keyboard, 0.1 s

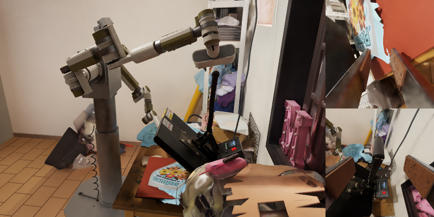R 220 196 1054, 24 43 87, 96 -21 -16, 75. L 62 773 1350, 41 55 -73, -26 84 48, 29. Camera 905, 0 34 94, 100 0 0

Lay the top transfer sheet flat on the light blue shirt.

R> x1 L> a2 r4 w3
